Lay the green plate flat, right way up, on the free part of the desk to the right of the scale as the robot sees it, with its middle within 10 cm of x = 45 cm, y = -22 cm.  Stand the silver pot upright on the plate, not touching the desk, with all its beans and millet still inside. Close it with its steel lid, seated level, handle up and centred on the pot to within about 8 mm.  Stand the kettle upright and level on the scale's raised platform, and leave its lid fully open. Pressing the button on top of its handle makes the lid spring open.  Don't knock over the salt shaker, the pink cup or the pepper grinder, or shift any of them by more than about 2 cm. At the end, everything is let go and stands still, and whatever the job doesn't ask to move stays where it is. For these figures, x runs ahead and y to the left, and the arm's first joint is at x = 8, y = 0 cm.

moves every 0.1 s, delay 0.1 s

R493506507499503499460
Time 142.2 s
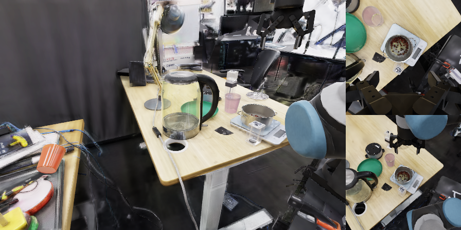C529 R586521395501600494593497463085

R486512515499506498460
R473523528497511496460
R466529535496514495460
R459534541495517495469
R458535542496517495481
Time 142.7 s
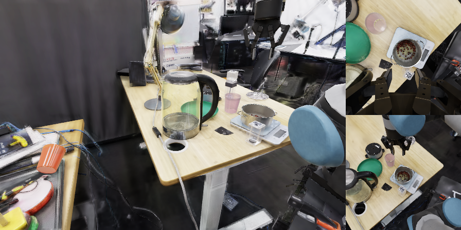C529 R574531408505599489585490448028

R457536543496517494495
R457537543496516494500
R457536543496516494500
R457536543496515495500
R457536543496515495500
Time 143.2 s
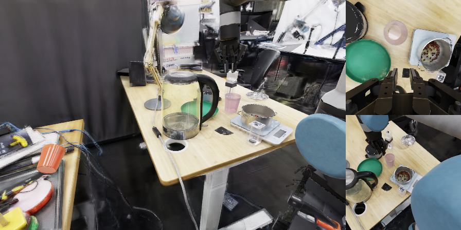C529 R555547428510598481567479429023

R457537543496515495500
R457537542496515495500
R456538542496514495500
R457538541496513496500
R457538542496513496500
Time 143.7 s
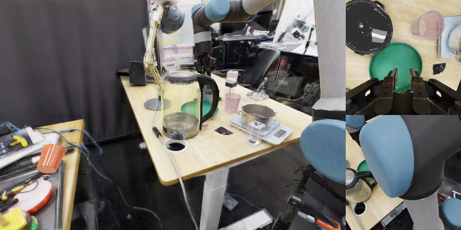C529 R535563449512596474548471417023

R461537537496512496500
R463536533496511496500
R478534517497507497500
R489532505498504499500
R499520496
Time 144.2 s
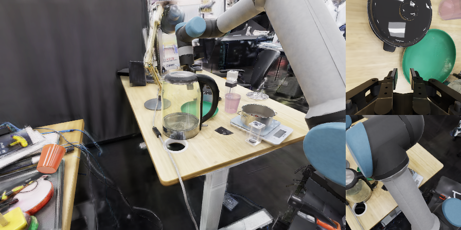C529 R522578461512594468534466412023

R499510497
R500503497
R500503498
R500503498
R500503498
R500502498
R500502498
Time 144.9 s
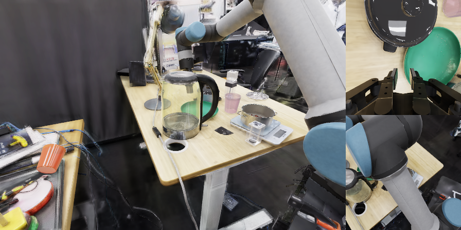C529 R522580461512594467534465413023

R500501499
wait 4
R501507497
R502513495
R503522491
R504526489
R504525489
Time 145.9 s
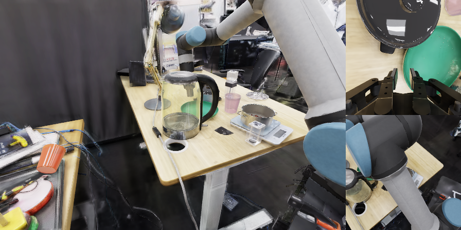C529 R523587458512594467534465413023

R503520492
R501513495
R501511496
R501506498
R501503499
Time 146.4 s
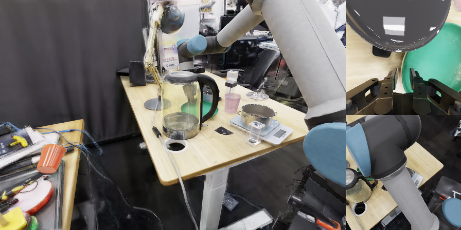C529 R524593456512594467534465413023

R500500500500500500477
R500500500500500500477
R500500500500500500479
R500500500500500500494
hold
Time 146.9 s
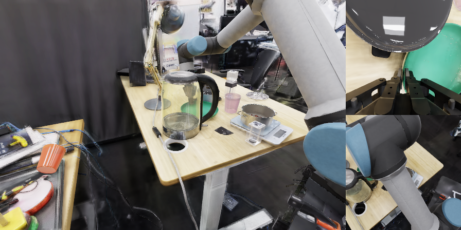C529 R524593455512594467534465413005

hold
R493497504
R485494509500501500496
R475490514500502500496
R472489516500503500496
R470488517501503500496
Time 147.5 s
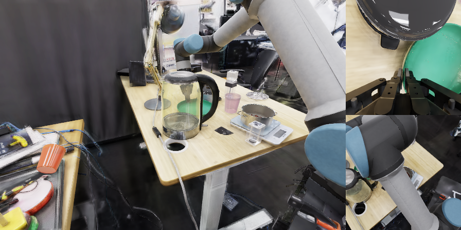C529 R517591459511594467532465412005

R470488517501503500496
R479481517500508500496
R488475516500514500496
R505466513500522500496
R516461510501527500496
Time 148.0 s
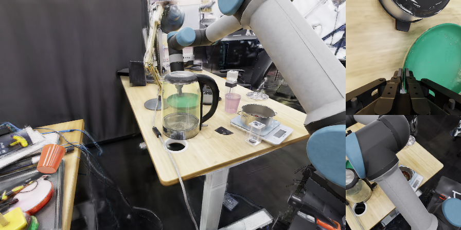C529 R509583466506594465517465408005

R532455504501526500496
R540455498501522500496
R549454493500502500496
R554453492500486501496
R559456490501471501496
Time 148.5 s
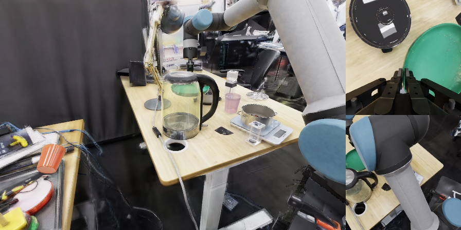C529 R527564465500593464500464407005

R562460487501469500496
R564467483501466500496
R566472480501466500496
R567482476501466501496
R567488473501466500496
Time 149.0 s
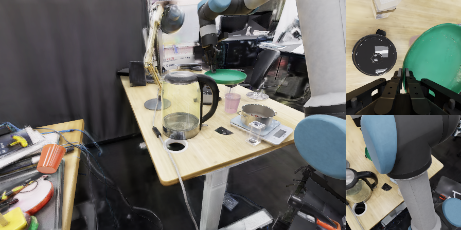C529 R556551457517594469547465419005

R565499470500467500496
R563505468501469500496
R560515467501471500496
R558519466501473500496
R555525465500474500496
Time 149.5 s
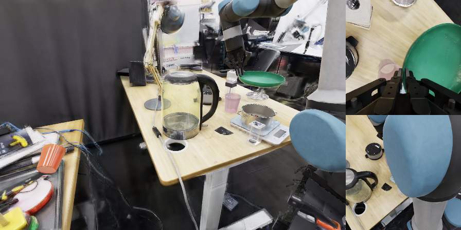C529 R583557441529594481580465451005

R554527465501475500496
R550532467501477500496
R548535469501478500496
R534540478500484500496
R523543485501490500496
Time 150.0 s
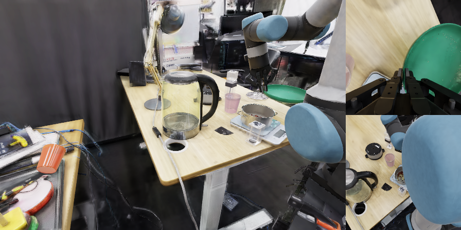C529 R605573426533594492592466483004

R509537495501496500496
R505529497
R501513501
R501505500
hold
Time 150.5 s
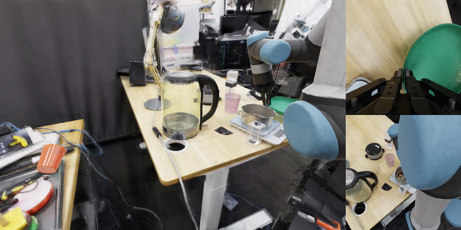C529 R607584425534594494593466486004

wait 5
R501505501
R501512501
R500519500
R500521499
R500517499
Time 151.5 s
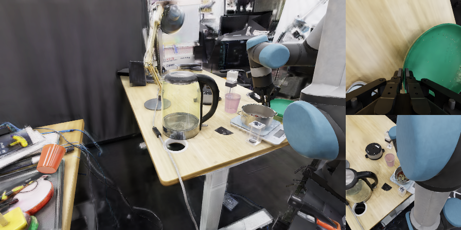C529 R607589425534594495593466485004

R500512499
R500507499
R500506498
R500504498
R500503498
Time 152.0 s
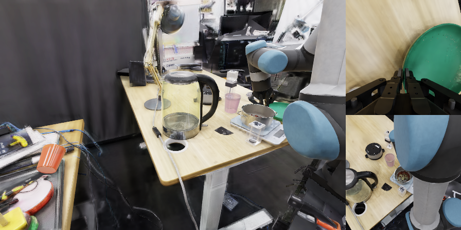C529 R607593425534594495593466485004

R500502499499500500521
R500502499499500500521
R500501499500500500521
R500500500500500499509
hold
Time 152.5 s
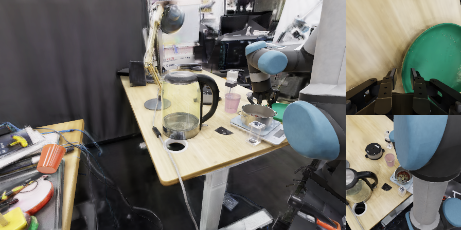C529 R607593425534594494593466486026

hold
hold
hold
R497491501
R493482501
R481466498502507503500
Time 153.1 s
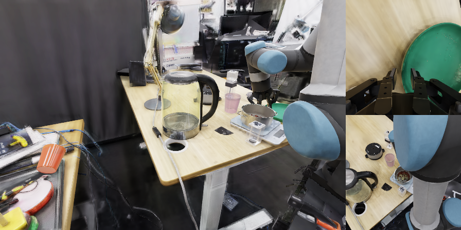C529 R606591425534594494593465486026

R470458494504514506500
R457453486506525510500
R451456480507530511500
R448458475507534512500
R448460474508533512500
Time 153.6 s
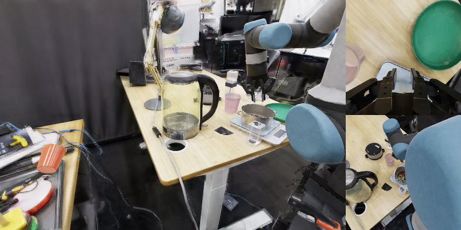C529 R588572418518598491584480450026

R455468477507527511500
R461476479506522509500
R476496486503513505500
R485509490501508503500
R495512496
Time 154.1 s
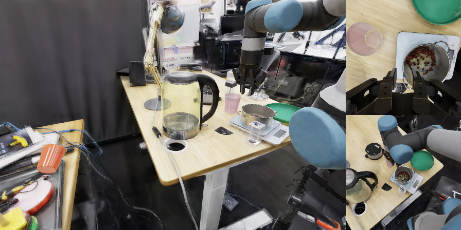C529 R574565410504600495566494425026

R498506497
hold
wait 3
R500507499
R501514499
R501525499
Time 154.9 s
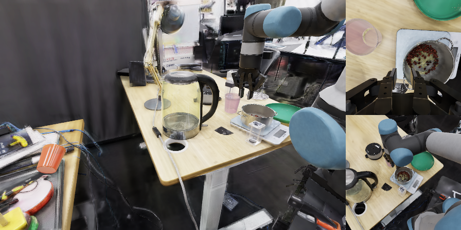C529 R573568409503600495566494425026

R502530500
R502529500
R502523500
R502515499
R501511499
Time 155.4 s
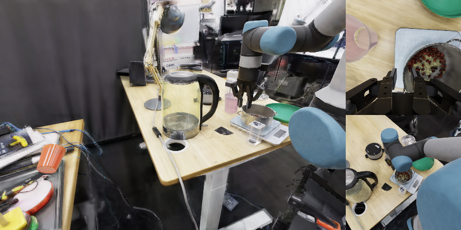C529 R574579409503600495566494425026

R501506499
R501503500
R501501500500500500474
R500501500500500500474
R500501500500500500476
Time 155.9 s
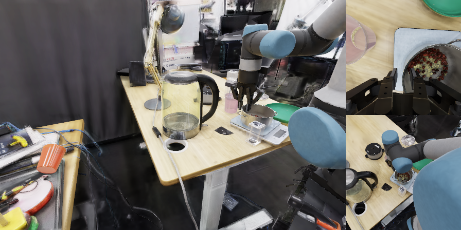C529 R574581409503600495566494425009

R500500500500500500491
R500500500500500500493
R500500500500500500493
R500500500500500500493
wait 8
R501493500
R501486500
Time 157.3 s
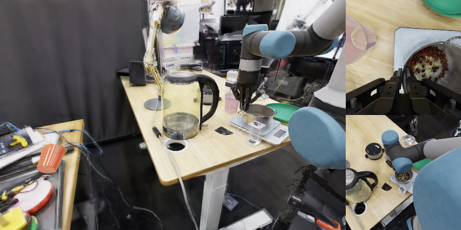C529 R574580409503600495566494425007

R508478502500494500493
R515476505501489500493
R527478510501480500493
R534482512501475500493
R544487514501468500493
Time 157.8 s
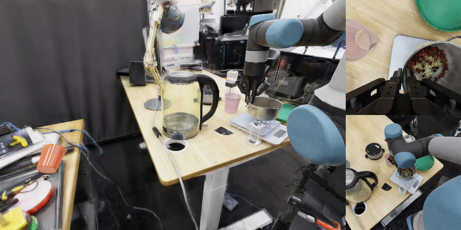C529 R582572411504600495580494441007

R548489514501465500493
R552495515501463500493
R552499514501462500493
R549504513501466500493
R544507510500469500493
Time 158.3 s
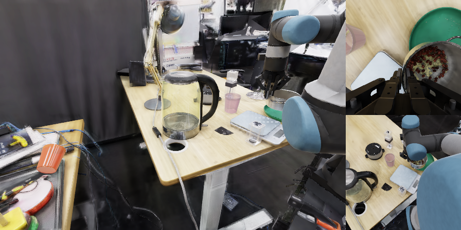C529 R604571416505600499600495494007

R534514508500477500493
R527519506500481500493
R514520503500490500493
R506517501500495500493
R500510500
